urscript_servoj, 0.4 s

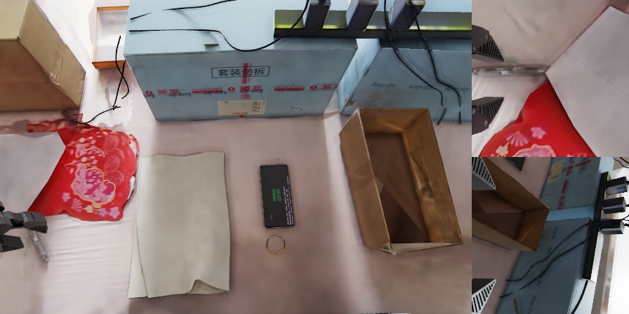R joints 25 -21 -75 -154 1 75 96, 266 -448 276, 75 31 -58, 38 -93 -1, 108. L joints -88 106 -103 -110 149 47 57, 270 486 50, 1 -1 -100, 54 -84 1, 49. Camera 156 38 762, 36 -2 -93, -5 -100 0
servoj([0.4422, -0.3581, -1.3172, -2.6890, 0.0108, 1.3031, 1.6740]) # right
rq_move(0) # right
servoj([-1.5312, 1.8552, -1.7979, -1.9143, 2.5953, 0.8121, 1.0002]) # left
rq_move(139) # left

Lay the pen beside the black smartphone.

servoj([-1.5291, 1.8544, -1.8012, -1.8664, 2.5676, 0.8507, 0.9652]) # left
rq_move(143) # left
